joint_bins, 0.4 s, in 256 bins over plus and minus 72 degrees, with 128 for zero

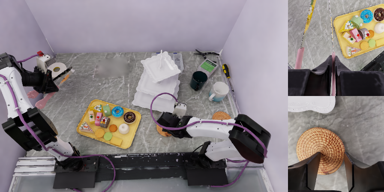R joints 55 74 27 -24 33 64, 178 -163 22, 60 -8 -79, -22 -97 -7, 50. L joints 33 89 94 -86 43 63, 279 376 257, 47 -52 -72, -60 -78 17, 5. Camera -192 7 941, 52 -3 -85, -3 -100 2

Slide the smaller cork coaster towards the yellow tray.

133 138 135 124 134 140 141 128 128 128 128 128 128 0
